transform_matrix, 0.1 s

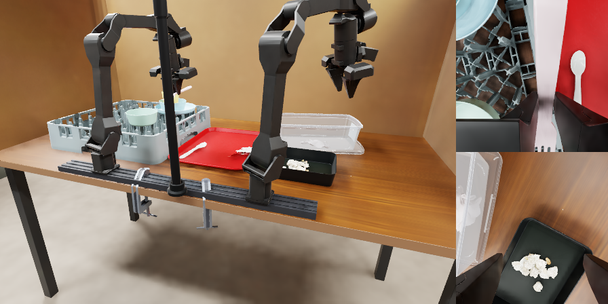R 266 -427 265, 20 -14 -97, -88 -46 -12, 63. L 323 162 218, 18 -5 -98, -20 -98 1, 10. Camera -638 -388 404, 88 31 -37, 34 -94 0
right matrix: 0.426 -0.882 0.203 0.266 -0.879 -0.456 -0.137 -0.427 0.213 -0.120 -0.970 0.265; gripper: 0.063
left matrix: 0.962 -0.204 0.180 0.323 -0.198 -0.979 -0.050 0.162 0.186 0.013 -0.982 0.218; gripper: 0.010

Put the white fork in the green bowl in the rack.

right matrix: 0.425 -0.882 0.204 0.266 -0.880 -0.456 -0.137 -0.427 0.214 -0.121 -0.969 0.264; gripper: 0.064
left matrix: 0.966 -0.160 0.202 0.323 -0.155 -0.987 -0.045 0.178 0.207 0.012 -0.978 0.212; gripper: 0.005
